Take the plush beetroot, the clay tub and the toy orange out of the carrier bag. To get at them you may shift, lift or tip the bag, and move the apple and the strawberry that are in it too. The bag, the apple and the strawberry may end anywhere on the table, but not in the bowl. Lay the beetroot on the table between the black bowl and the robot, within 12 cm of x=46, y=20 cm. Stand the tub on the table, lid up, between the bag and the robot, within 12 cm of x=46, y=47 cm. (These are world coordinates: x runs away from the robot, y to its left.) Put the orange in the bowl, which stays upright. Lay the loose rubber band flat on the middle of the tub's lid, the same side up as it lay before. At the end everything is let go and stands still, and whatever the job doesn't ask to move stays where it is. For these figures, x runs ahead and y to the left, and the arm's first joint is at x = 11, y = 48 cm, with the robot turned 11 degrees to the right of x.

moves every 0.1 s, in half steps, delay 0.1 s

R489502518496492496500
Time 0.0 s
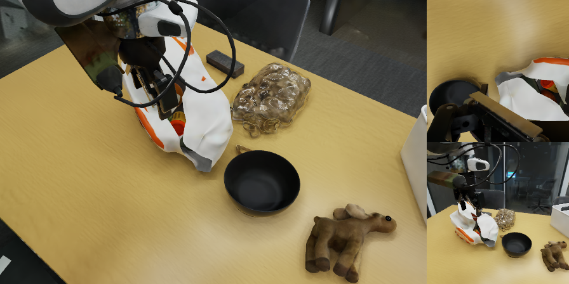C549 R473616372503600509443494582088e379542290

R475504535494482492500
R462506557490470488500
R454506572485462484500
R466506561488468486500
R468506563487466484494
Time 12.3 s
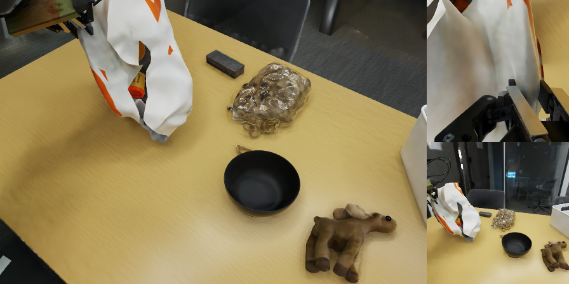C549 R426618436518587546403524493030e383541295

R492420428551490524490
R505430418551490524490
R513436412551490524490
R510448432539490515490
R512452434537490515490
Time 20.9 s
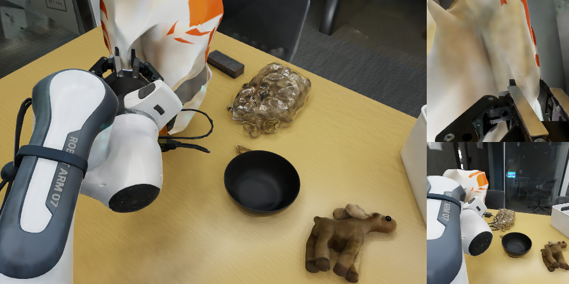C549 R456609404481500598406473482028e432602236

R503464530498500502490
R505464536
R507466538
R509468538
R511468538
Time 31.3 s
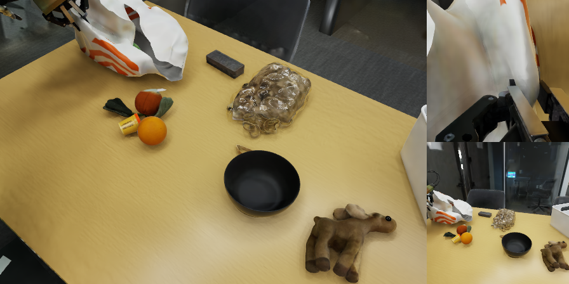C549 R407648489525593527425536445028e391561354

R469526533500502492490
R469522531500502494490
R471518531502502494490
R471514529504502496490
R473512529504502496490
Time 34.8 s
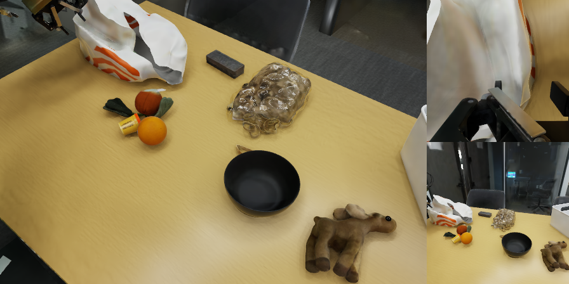C549 R399645492531592524426539445060e387565359

R508382438490492512507
R525422423490492514507
R539458413488492512506
R545490402488492512500
R543502397490490512500
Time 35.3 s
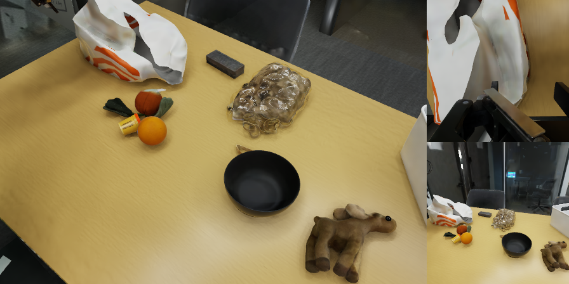C549 R404628484526594520425533442067e389558351

R540508391492490512500
R523504415496492510500
R525504417498492510505
R527506417498492510505
R537510409498492510500
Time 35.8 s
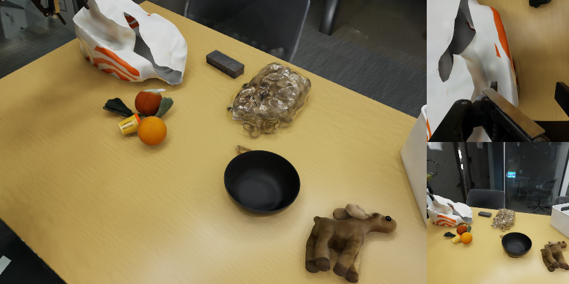C549 R412629470522597514425526439071e392551341

R530508429500492508500
R534510427500492510500
R537514425500492510500
R545518416500494510500
R536512435502494508500
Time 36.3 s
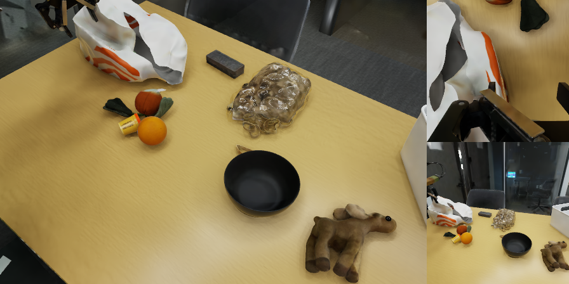C549 R419632458518598511426521437073e393547333

R538514433502494510505
R540516431500492510505
R547522422500492512500
R536516441502494510500
R540518441502494510500
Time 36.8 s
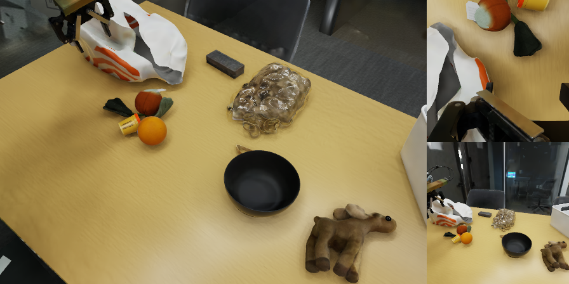C549 R430636446513599507426515435078e395545327

R540520439502494510500
R548526432500494510500
R556530426500494510506
R560532426500494510506
R560534428502494512500
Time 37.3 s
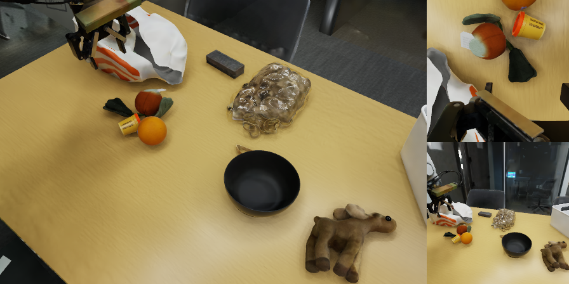C549 R440642435509600503426509433084e396544323

R538522449504494510500
R538522449504494508500
R536522449502494508500
R538522447502494508500
R538520449504494508500
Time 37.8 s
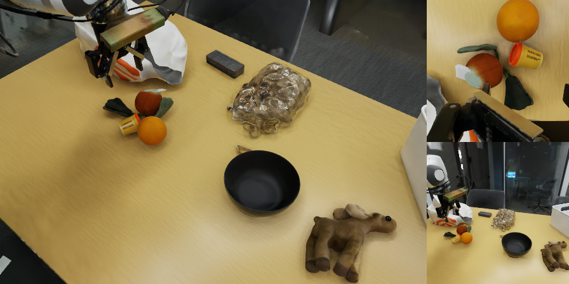C549 R449647425505600500428503431084e398544322

R534518455504496508500
R527514463506496508500
R521510469506496506500
R511506480506496506500
R509506484506496504500
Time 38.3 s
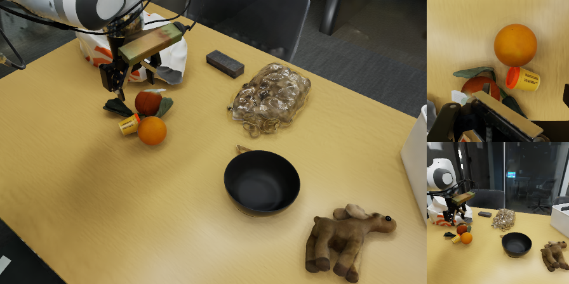C549 R455651418502600498428500430084e399544321

R508504486506496504500
R509506484506498504500
R511506484506498504500
R511508484506498506500
R510506486506498506500
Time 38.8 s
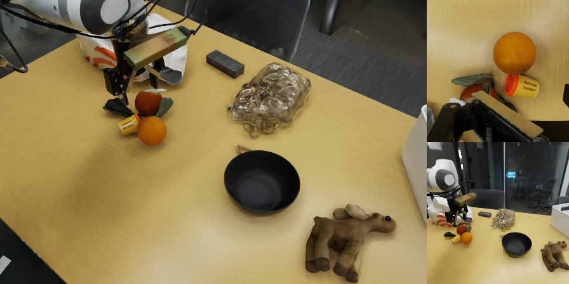C549 R457652416501600497429499430084e400544321

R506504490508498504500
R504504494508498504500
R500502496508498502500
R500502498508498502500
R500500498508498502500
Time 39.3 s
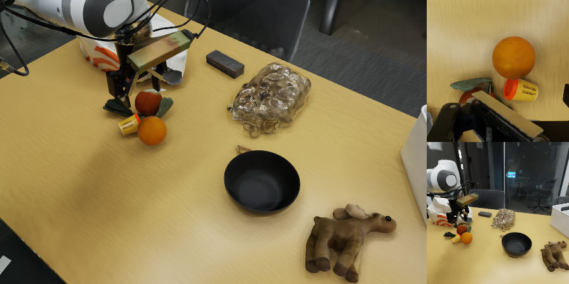C549 R458652415500600497429498430084e400544320

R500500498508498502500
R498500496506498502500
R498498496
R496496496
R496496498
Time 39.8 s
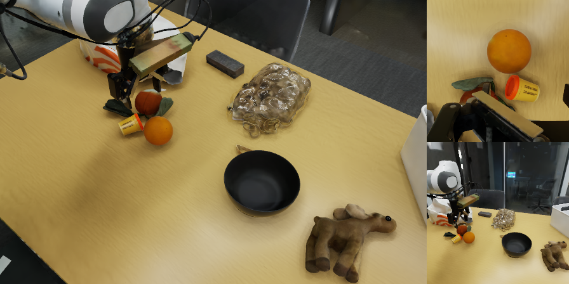C549 R459653415500600500429500429084e400544320

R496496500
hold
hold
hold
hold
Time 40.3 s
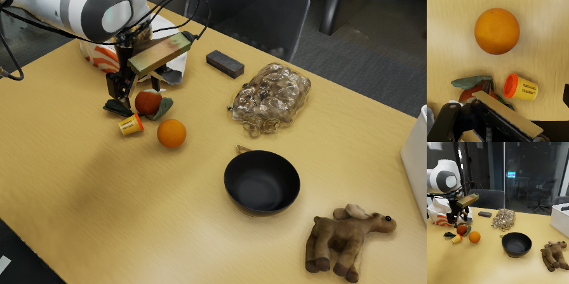C549 R458652414500600501430500429084e400543318

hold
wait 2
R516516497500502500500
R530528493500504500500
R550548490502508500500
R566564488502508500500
